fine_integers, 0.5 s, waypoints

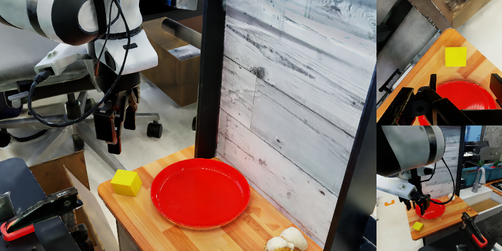R 492 288 119, -1 0 -100, 71 70 0, 70. Camera 229 -347 619, 44 69 -57, 85 -53 0
49189,28791,11884,-12108,-28894,-20,7043

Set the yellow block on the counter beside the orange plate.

done
